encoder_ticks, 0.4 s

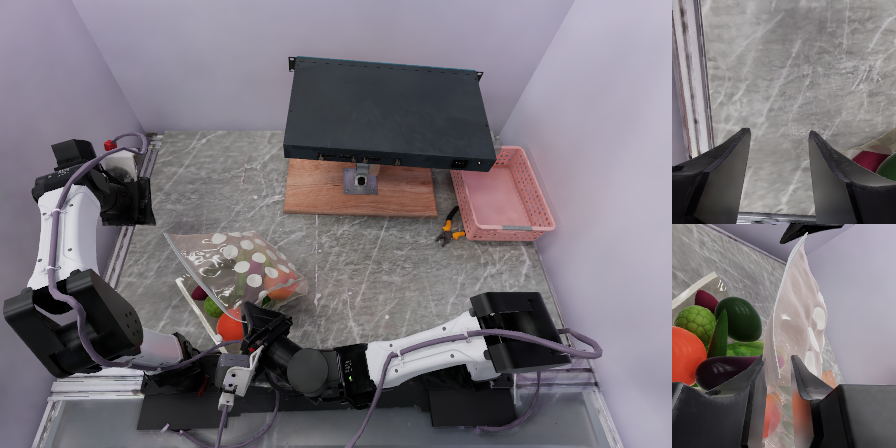R joints 97 95 51 40 40 -48, 73 152 222, 55 83 -5, 55 -31 78, 16. L joints 24 84 74 -53 10 20, 306 423 168, 49 1 -87, 3 -100 0, 44. Camera -122 8 855, 52 -3 -86, -2 -100 2
3153,3125,2626,2501,2509,1497,16,2324,3005,2891,1447,2167,2275,44

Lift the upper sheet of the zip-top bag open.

3044,2927,2517,2475,2380,1748,17,2324,3006,2891,1447,2167,2275,44
